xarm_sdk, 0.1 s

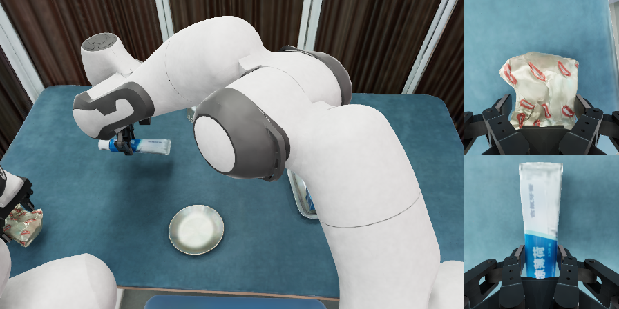R 517 277 90, 6 7 -100, -100 -7 -7, 39. L 291 507 47, 0 -1 -100, -97 26 0, 78. Camera -113 -39 819, 63 4 -77, 4 -100 -2
right.set_servo_cartesian([517.1, 277.2, 89.8, -176.2, 3.7, -85.8])
right.set_gripper_position(394)
left.set_servo_cartesian([291.4, 507.1, 47.0, 179.9, -0.5, -105.1])
left.set_gripper_position(776)

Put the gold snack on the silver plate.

right.set_gripper_position(0)
left.set_servo_cartesian([287.0, 504.2, 57.8, 179.9, -0.2, -104.8])
